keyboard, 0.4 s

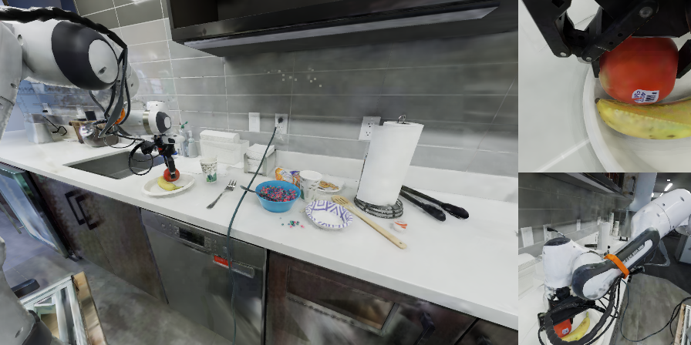R -439 368 805, 0 100 0, 57 -1 -82, 79. Camera 402, 0 40 92, 100 -1 0

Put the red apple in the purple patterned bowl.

> d18 r54 s9 x40
